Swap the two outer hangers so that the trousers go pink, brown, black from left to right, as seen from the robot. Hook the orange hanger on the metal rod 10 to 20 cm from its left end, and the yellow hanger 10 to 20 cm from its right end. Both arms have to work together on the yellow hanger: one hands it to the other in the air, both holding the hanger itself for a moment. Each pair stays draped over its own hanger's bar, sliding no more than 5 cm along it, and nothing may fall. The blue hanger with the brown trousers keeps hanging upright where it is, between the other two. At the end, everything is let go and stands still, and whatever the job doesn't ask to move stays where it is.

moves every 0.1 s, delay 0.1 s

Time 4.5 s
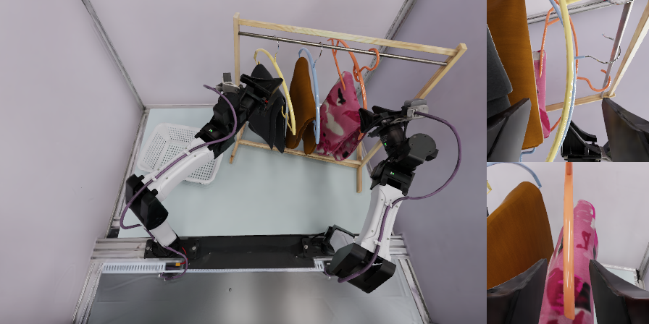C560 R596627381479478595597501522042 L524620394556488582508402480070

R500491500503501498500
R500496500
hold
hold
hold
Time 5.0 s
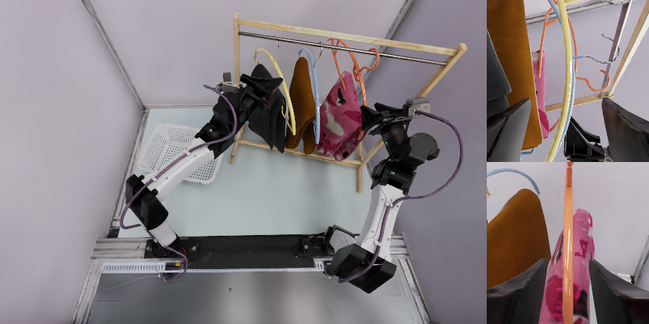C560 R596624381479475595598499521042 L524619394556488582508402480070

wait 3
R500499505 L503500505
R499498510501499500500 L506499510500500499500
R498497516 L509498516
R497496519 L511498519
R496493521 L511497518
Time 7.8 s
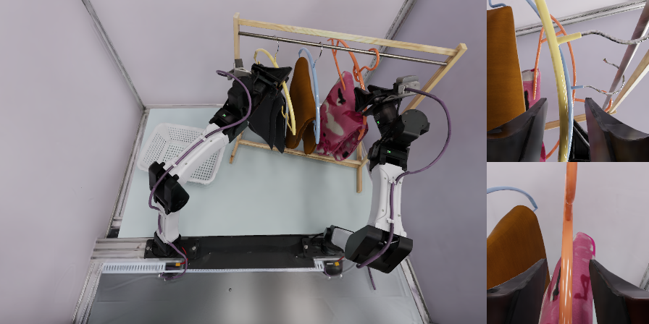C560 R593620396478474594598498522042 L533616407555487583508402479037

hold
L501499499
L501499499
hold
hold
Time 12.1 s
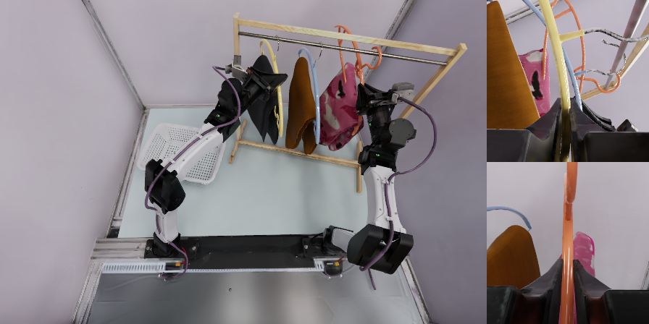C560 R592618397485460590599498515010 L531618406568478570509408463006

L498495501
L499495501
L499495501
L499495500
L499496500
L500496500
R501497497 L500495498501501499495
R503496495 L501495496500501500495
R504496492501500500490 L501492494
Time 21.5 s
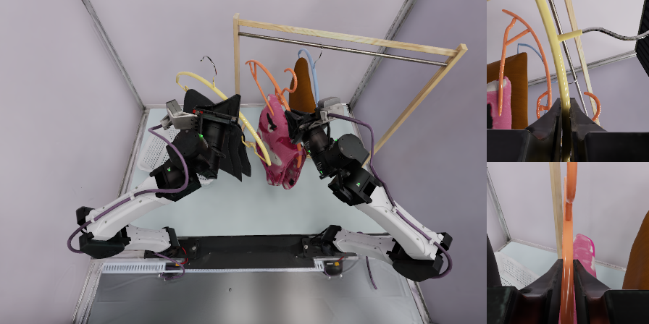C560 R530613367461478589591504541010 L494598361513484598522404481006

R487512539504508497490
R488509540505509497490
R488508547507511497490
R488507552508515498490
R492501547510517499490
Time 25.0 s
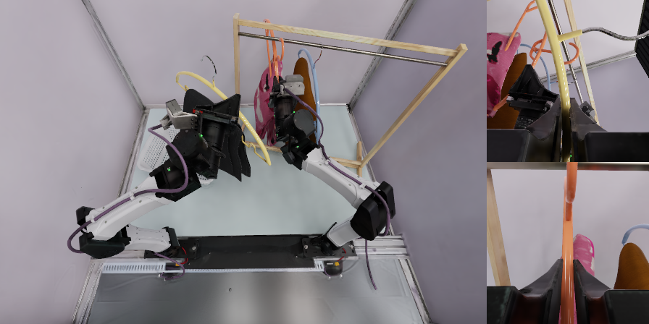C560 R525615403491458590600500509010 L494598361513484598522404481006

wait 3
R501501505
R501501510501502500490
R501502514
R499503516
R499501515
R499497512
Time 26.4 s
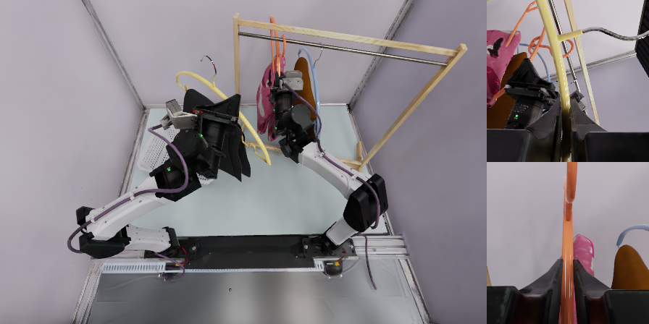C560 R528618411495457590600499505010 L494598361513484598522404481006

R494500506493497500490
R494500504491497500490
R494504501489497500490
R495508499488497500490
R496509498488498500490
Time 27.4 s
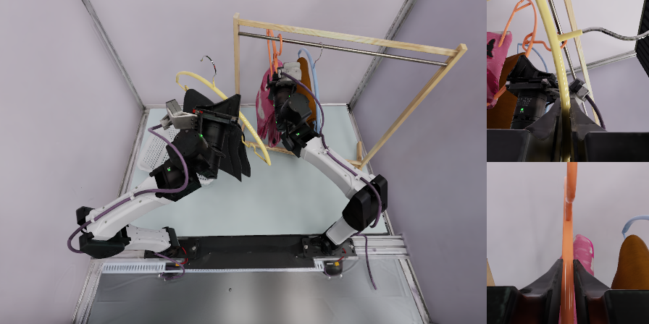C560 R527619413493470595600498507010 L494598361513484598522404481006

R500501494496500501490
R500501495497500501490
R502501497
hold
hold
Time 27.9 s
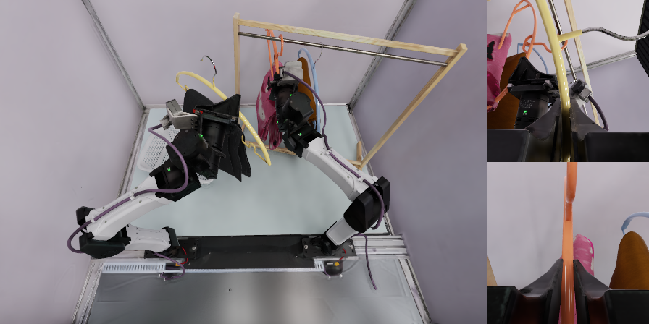C560 R527619412493472596600499507010 L494598361513484598522404481006

hold
hold
hold
R499501500500500500530
R499501501500500500530
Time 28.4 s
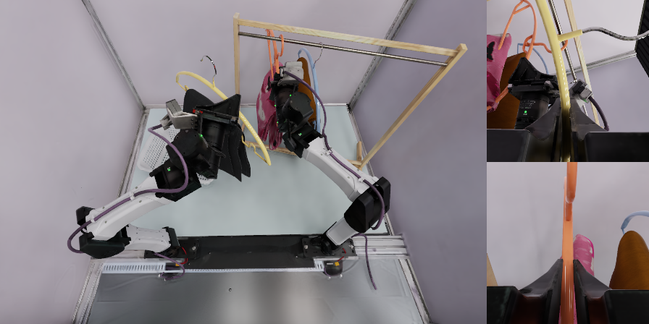C560 R527619412493473596600499507011 L494598361513484598522404481006

R499501501500500500527
R498502501
R498504501
R498505501
R498505501
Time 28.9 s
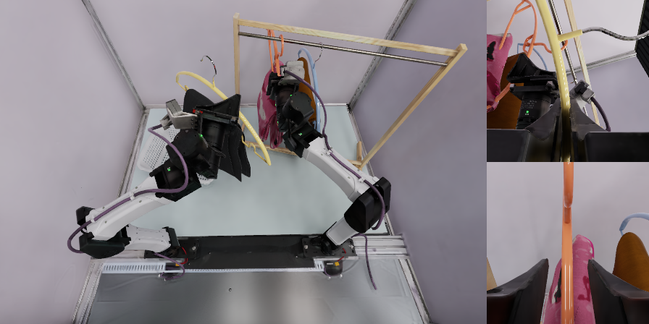C560 R528618412494472596600500507039 L494598361513484598522404481006

R499507494
R499509487
R501513474
R503518464
R505518458499500498500
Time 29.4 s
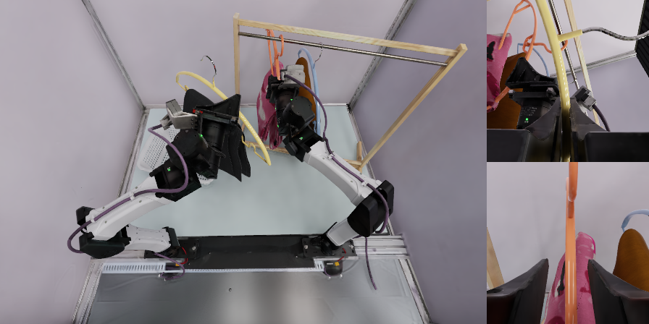C560 R527619407492471596600501508039 L494598361513484598522404481006

R506515456499500498500
R507514459499500498500
R507512460500498498500
R507513461500497498500
R506513460500496497500
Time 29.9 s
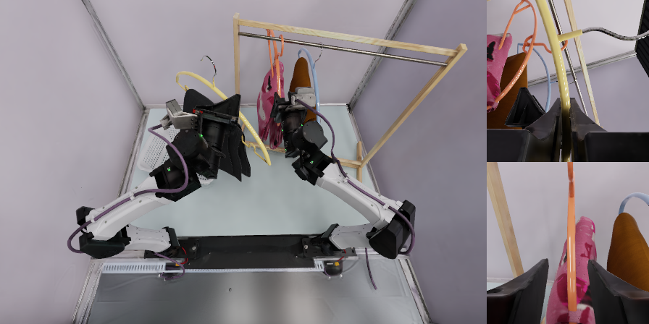C560 R529619388490469594599505513039 L494598361513484598522404481006

R503513473499497496500
R501511473499495496500
R500511473499494496500
R497514466499492495500
R496515475498494494500
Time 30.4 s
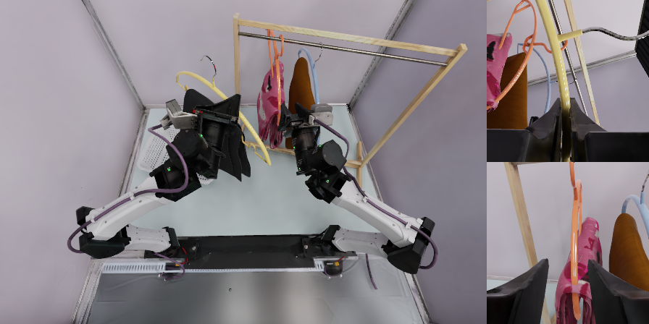C560 R533616372484464592597510521039 L494598361513484598522404481006

R495514475498493494500
R492516475498491493500
R487519469498488492500
R488519477498491492500
R485516477498490492500
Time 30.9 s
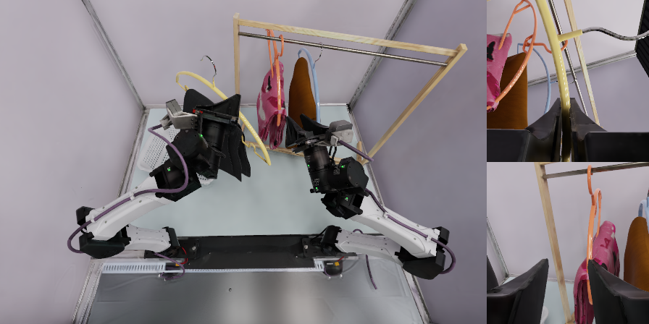C560 R534611357474458587592515536039 L494598361513484598522404481006

R481517476498489490500
R476519473498487489500
R473517469499485488500
R471516469500485488500
R471516473500487488500
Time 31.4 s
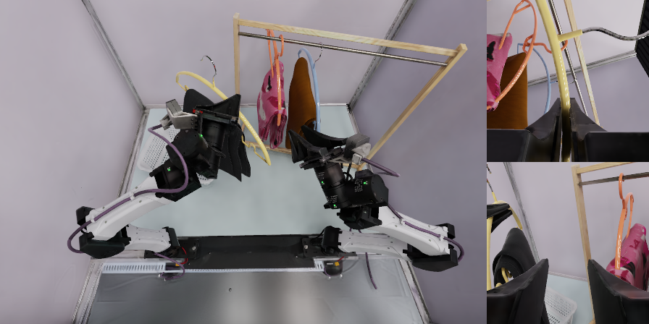C560 R532607343459454579583518553039 L494598361513484598522404481006

R463516477501488485500
R461514481502490483500
R460511483503491482500
R467511490503494484500
R468512499503497485500
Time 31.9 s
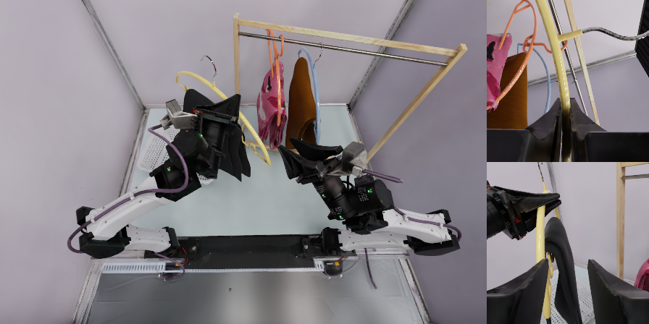C560 R524606333444456570573513567039 L494598361513484598522404481006

R469512505503499485500
R469509507503499486500
R469509508503499487500
R473511507503499488500
R478511505502499489500
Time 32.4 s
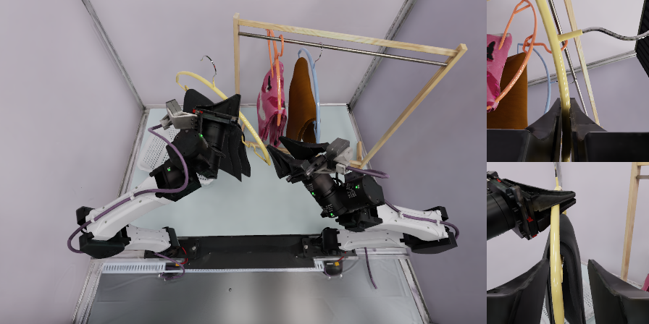C560 R517606333440459569573507568039 L494598361513484598522404481006

R481510505502499491500
R483508507502499492500
R483507509502499492500
R482507509501499493500
R482509506501498493500
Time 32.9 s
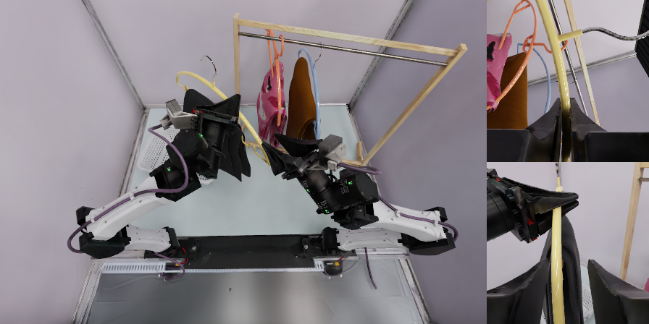C560 R515605335439459568573505568039 L494598361513484598522404481006

R484511504500498493500
R485512503500498493500
R487511503500498493500
R487511503500499494500
R487511504500499494500
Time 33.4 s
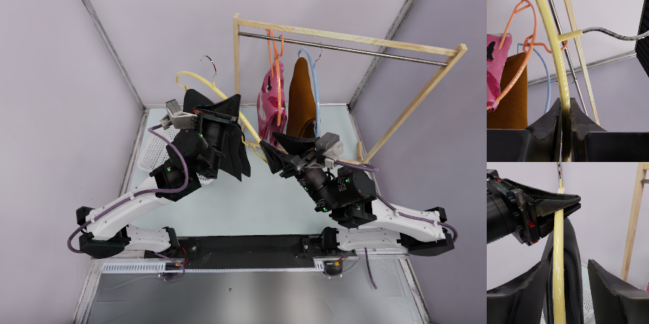C560 R513604336438460568573504568039 L494598361513484598522404481006

R488511503500499494500
R492508502500499495500
R497503500
hold
R504495499
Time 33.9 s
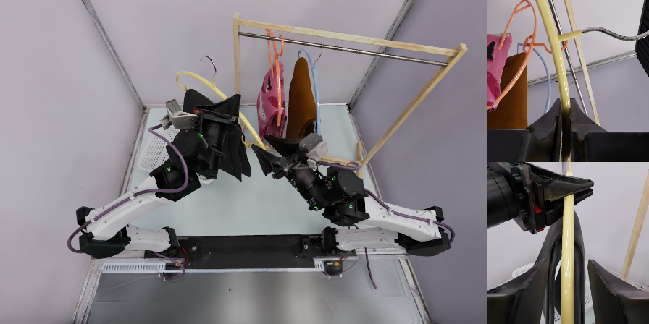C560 R508609337434465567572498569039 L494598361513484598522404481006

R504495500
R504497500
R504497500
R503498500
R502499500
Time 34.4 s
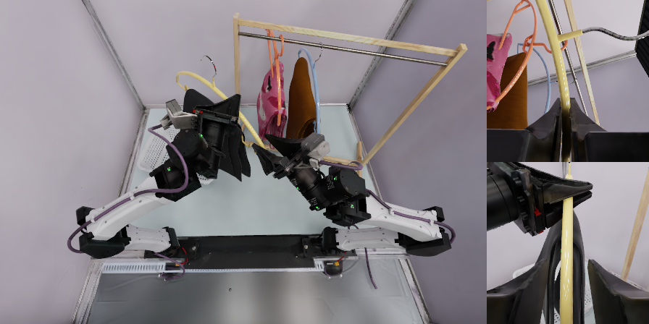C560 R509608336435464567572498569039 L494598361513484598522404481006

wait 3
R495497505
R489493509500501501500
R483490515
R481488515
R479493514
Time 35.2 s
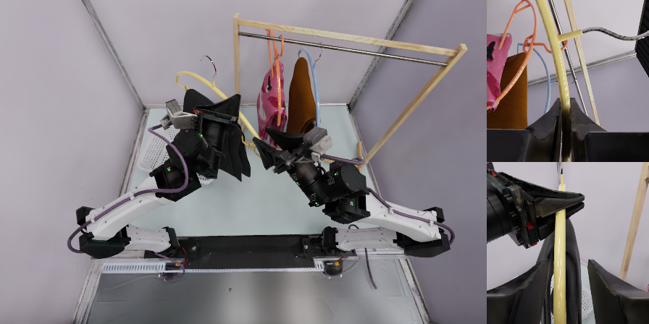C560 R509605339437463568574500568039 L494598361513484598522404481006

R484497508
R488496505
R491494504
R490495506
R488498506
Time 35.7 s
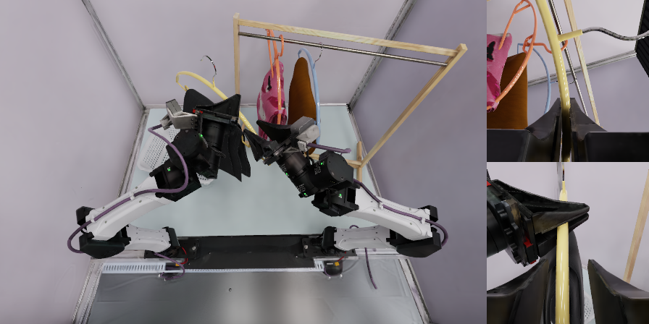C560 R504603344437463568574500568039 L494598361513484598522404481006

R489501504
R490500504
R490499505
R491498505
R491501503
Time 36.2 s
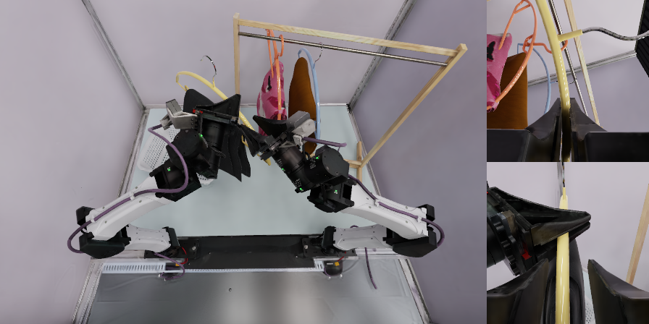C560 R501601346437462568573501568039 L494598361513484598522404481006

R493504501
R494504500499499498460
R495504501499499497460
R495504501499499497475
R497504502499501498490
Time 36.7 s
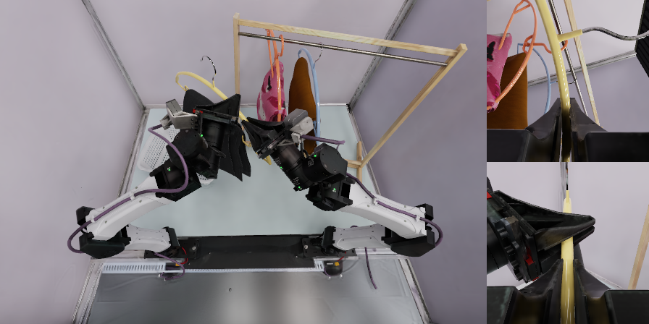C560 R500601346436462567572501569010 L494598361513484598522404481006

R497505502500501498490
R497505502500501498490
R498505502
R498505502
R498505502
R498504502
R498504501
R498504501
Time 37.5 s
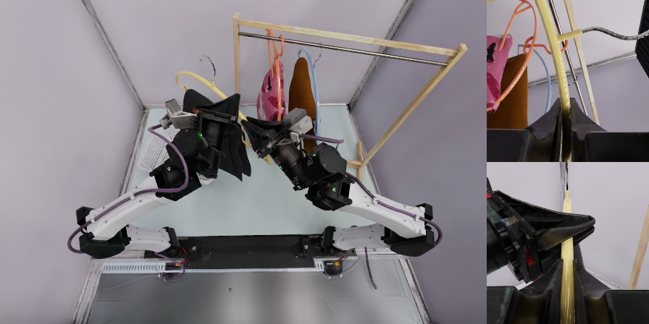C560 R500601346436462567572501569010 L493598361513484598522404481006

R499504501
R499504500
R499504500
R499504500
R499503500
R499503500
R499503500
R499503500
R499503500
R499503500
R499503500
R499503500
R499503500
R499503501
R499503501
R499503501
R499503500
R499503500
R499503500
R499503500 L500500500500500500514
R499503501 L500500500500500500507
R499503501 L500499500500500500506
R501497500 L500498499
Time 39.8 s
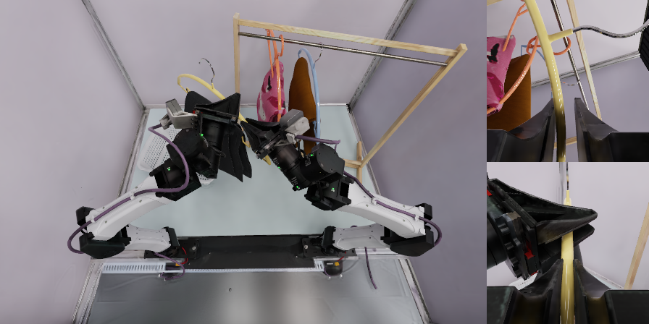C560 R499602346436464568573498568010 L493599362512485598524405482016

R500497499499499503490 L500496499501501497500
R500497499499499503490 L500495499501501497500
R501497499499499503490 L500495499501501497500
R501497499 L500496499501501497511
R501497499 L500496499501501497511
R501496499 L500496499501501497508
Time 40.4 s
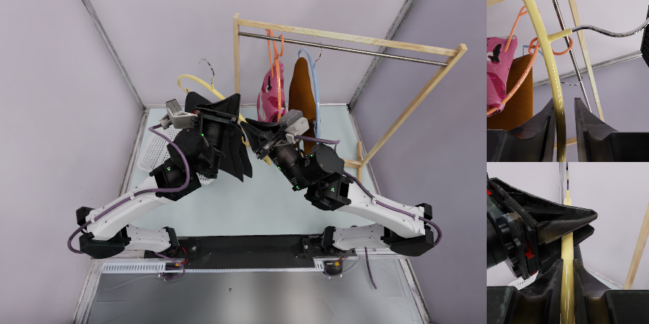C560 R499603347435465568573498568010 L493599362512485598525405482021

R502494499500499503490 L501497499
R502494499 L501497499
R502494499 L500498499
R502494499 L500498499501501499520
R502495499 L501499500500500499520
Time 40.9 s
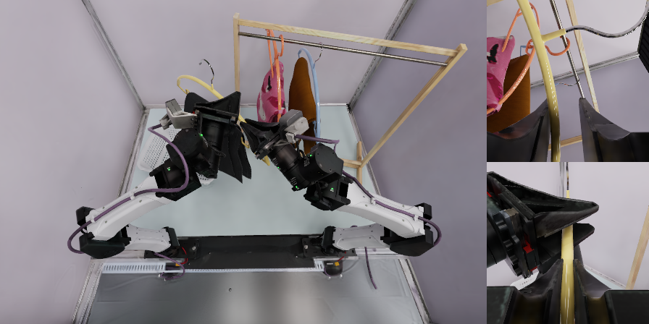C560 R499603347436465568573499569010 L493598361513484598523404481029

R502495499 L500501500500500500514
R503492498 L500505501
R503492498 L500505501
R503492498 L500505501
R503492498 L500505501
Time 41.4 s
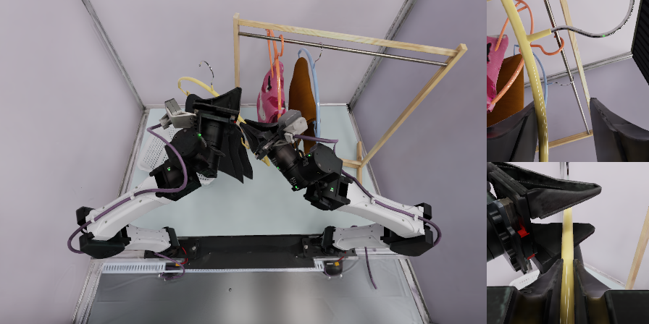C560 R499604347435466568573499569010 L493597361513482598520404480047

R502493498 L500505501
R502493498 L500505501
R503493498 L500505501
R502493498 L500505501
R502493499 L500505501
R502493499 L500505501
R503493499 L500505501
R503494499 L500505501
R503494499 L500505501
R503494499 L501505501
R503494499 L501505502
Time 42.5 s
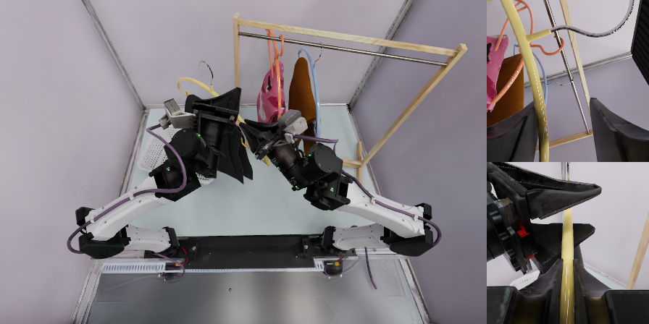C560 R499604347435466567572499569010 L493597361513482598520404480047

R503494499 L501504502
R503494499 L501504501
R503494499 L501503501
R503494499 L501503501
R503494499 L501502501
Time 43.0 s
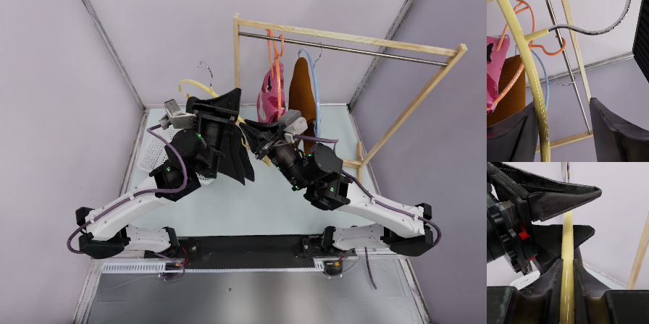C560 R499604347435465567572499569010 L493597361513483598521404480047

R503495499 L501502501
R502495500
R502496500
R502497500
R502498500
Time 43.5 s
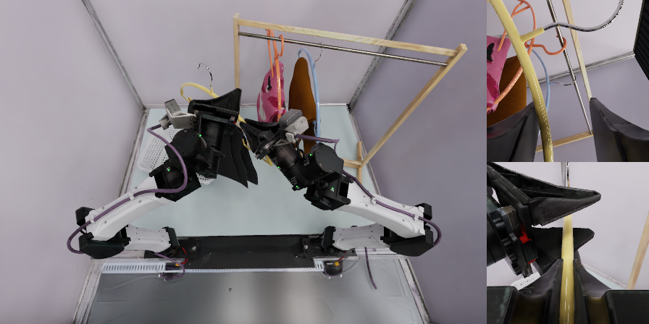C560 R499603346435465567572499569011 L493598361513483598521404480047

R502498500
R502498500
R501498500
R501498500
R501498500 L499502493
R501498500 L499504485
R504499498 L494506472500501501500
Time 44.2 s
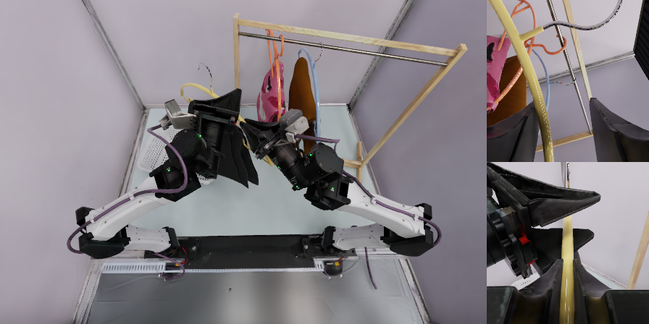C560 R499603346435465567572499569010 L494598360514483598521404481046

R507500496500499500490 L487506463500501501500
R507500496 L482501471
R511500494 L474497472501502499500
R512503493500498499490 L472499473500505501500
R511506493500498497490 L475505470500508503500
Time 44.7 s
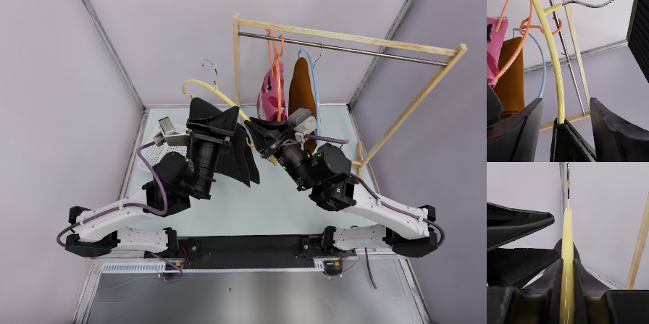C560 R502600345436462567572501569010 L491599347519482597518404479046

R517508490500497497490 L475505468500511504500
R522511488500496496490 L476508472500512506500
R527513485499495495490 L483511480500510508500
R529513482499494495490 L491513486500508509500
R519514485499494494490 L500514492500506508500
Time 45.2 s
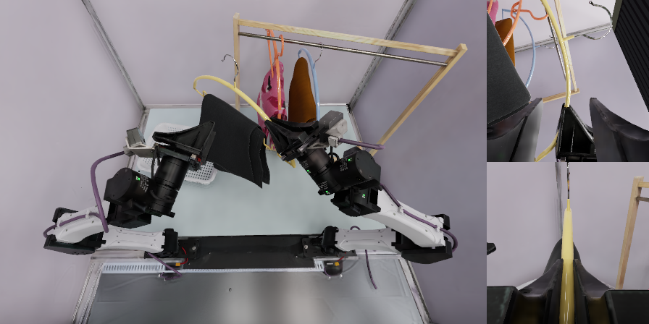C560 R516595341438458566572502569010 L479596335532481593510403477046

R516517485498494494490 L508514495501505508500
R514520486498494492490 L512513497501504508500
R513522486497494491490 L511511497501504506500
R517520484497494492490 L509507498501503505500
R520516483498494493490 L508506498501503504500
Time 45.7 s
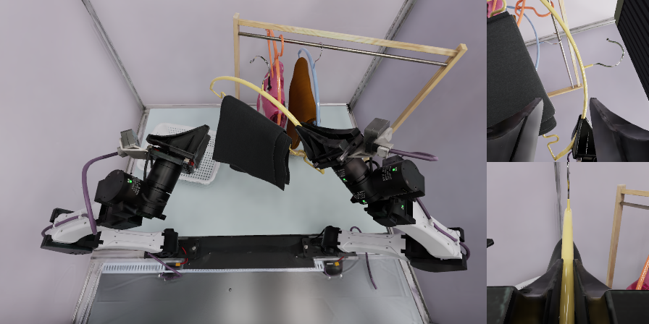C560 R531593334437456564571502571010 L477598334534482592512404477046

R519514483498494494490 L507505498501503504500
R521510482498495494490 L505504499500502502500
R524506481498495495490 L503503500
R523504482498496495490
R526505483498498495490
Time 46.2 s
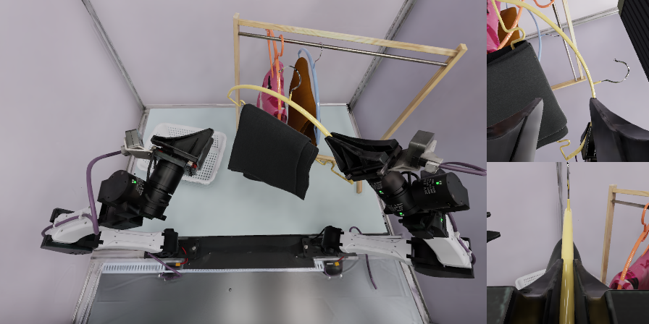C560 R546592327435455561568502573010 L479600333538483591515404475046

R527506484498499494490
R524508483498499493490
R520510478497495494490
R517511477497493494490
R518511481497496494490
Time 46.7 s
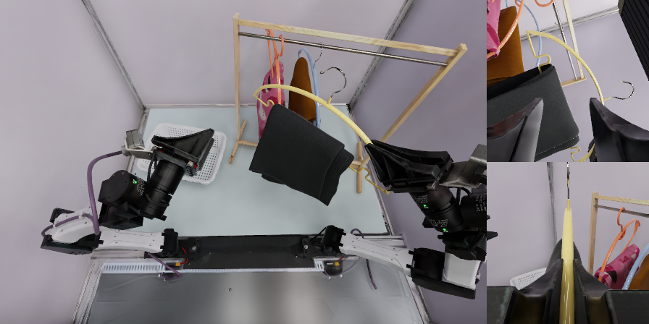C560 R564589319438453563571501571010 L479600333539483591515404476046

R521510482497498494490
R522509483497499494490
R521510484497500494490
R521511484497501493490 L498499501
R520512484497503493490
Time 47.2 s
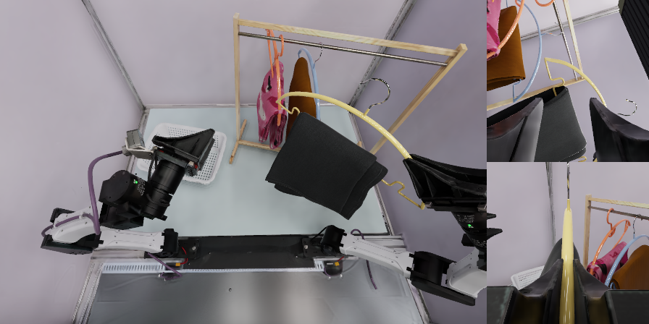C560 R580588310439451562571501570010 L480600333539483591515404476046

R518513486497504492490
R518513486498507493490
R518514486498508492490
R516514488498509492490
R518512487498515493490
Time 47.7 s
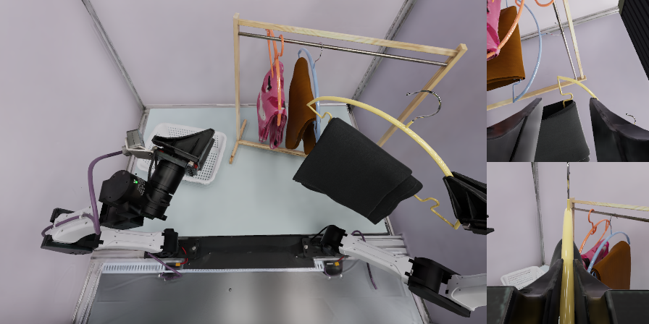C560 R595588300446449567577501563010 L480600334538483591514404476046

R519512489498520495490
R508512497496517494490
R504511504495518495490
R501509509495519496490
R497508514494524497490
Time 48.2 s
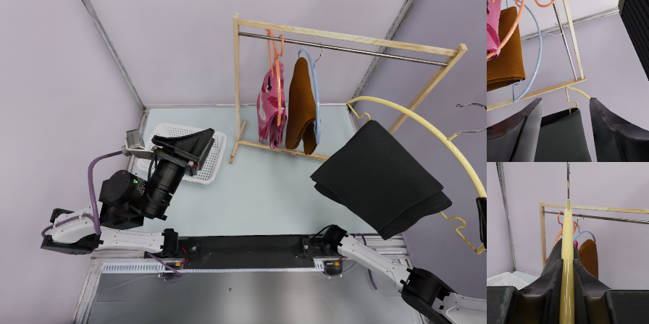C560 R606590291462446575589502546010 L480600334538483591514404476046

R494508516494527497490
R490506522495527497490
R487503527496525498490
R484502533497523498490
R482501534498522498490
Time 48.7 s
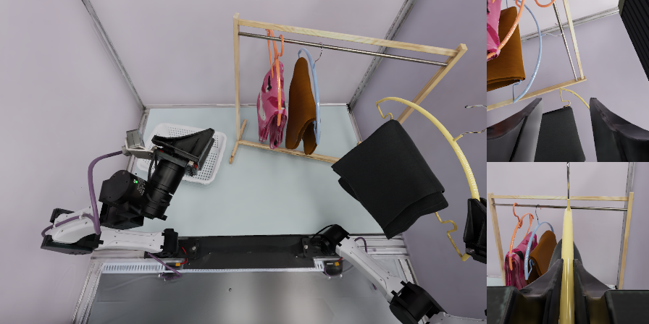C560 R606595293489450586599502514010 L480600334538483591514404476046

R481501537500520498490
R480502538501519498490
R480503541502516498490
R480503542503514499490
R479503545504510499490
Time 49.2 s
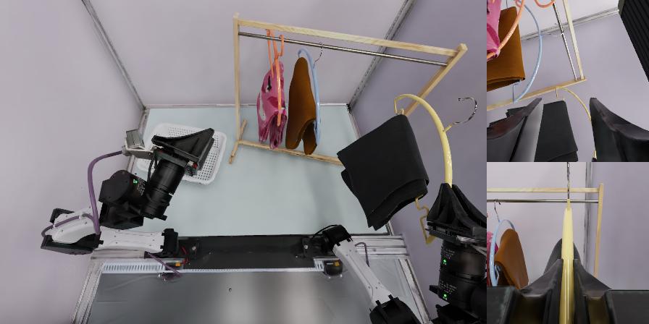C560 R600599302515452587599501484010 L479600334538483591514404476046

R478504547505506499490
R479505548506502499490
R479505548506499499490
R482505547507496499490
R484504547507494498490
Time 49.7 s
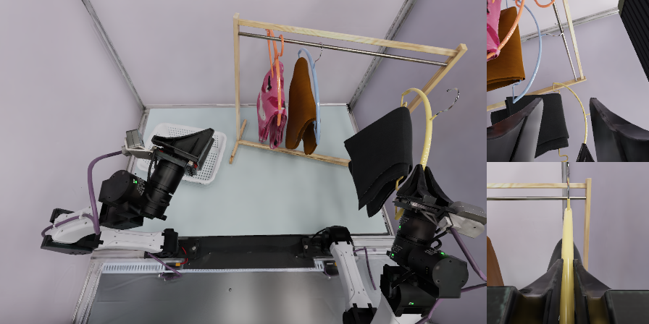C560 R596604316530450581594501466010 L479600334538483591514404476046

R488505547508492497490
R492506546508491497490
R497505544509491497490
R500505541509491497490
R504503539509493497490
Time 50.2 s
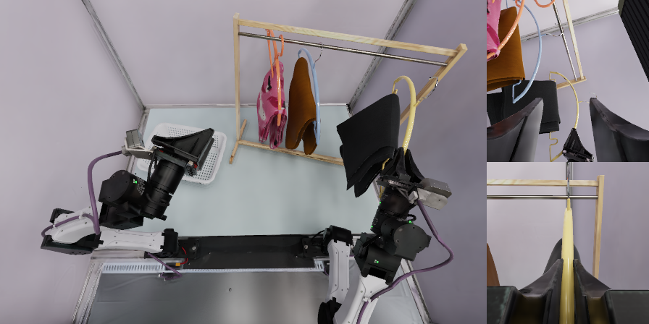C560 R595609331528445579594501467010 L479600334538483591514404476046

R508504538508494498490
R511506539506496499490
R510509539504495500490
R506507529503495500490
R503507526501496501490
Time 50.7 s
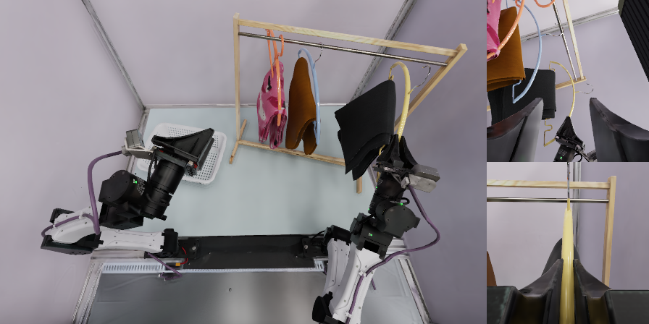C560 R598612342523440576596500471010 L479600334538483591514404476046

R501508523501496501490
R501509523500497502490
R504512523
R508514523498501503490
R508513521498502502490
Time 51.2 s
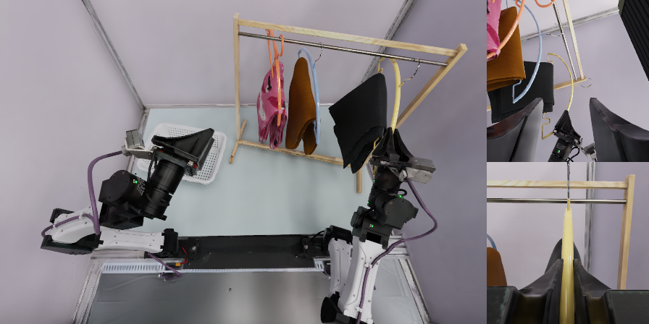C560 R595612348518439577597500478010 L479600334538483591514404476046

R509512520498503502490
R508510518499503502490
R507510518499503502490
R507510518499504501490
R507510516498504501490
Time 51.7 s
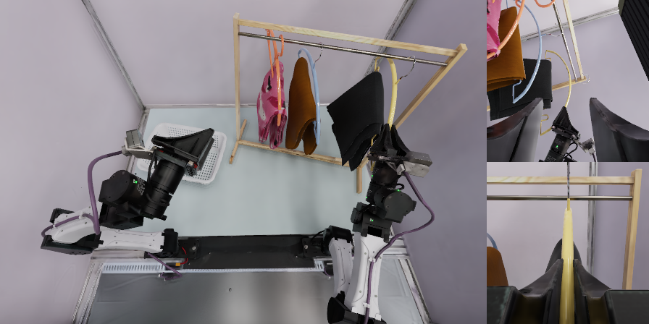C560 R596613351518439577598500478010 L479600334538483591514404476046

R506510513498503501490
R506511511498503501490
R505510510
R504510510
R504510510
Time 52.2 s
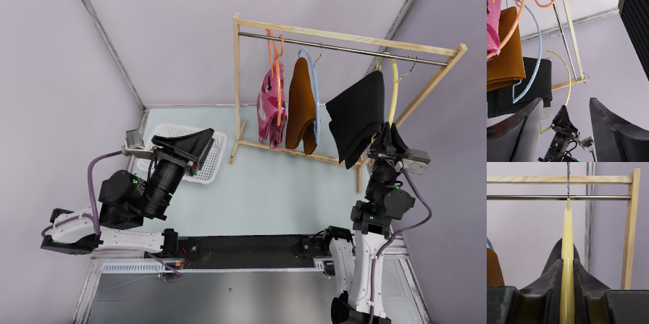C560 R596613353519439577597500476010 L479600334538483591514404476046

R504510510
R504508507
R502504503
hold
R498497497
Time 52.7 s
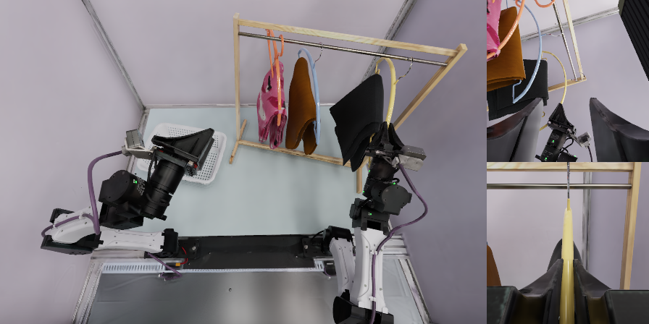C560 R598616356521442578597501474010 L479600334538483591514404476046

R498496497
R498497498
R498498498
R498498498
R499498498
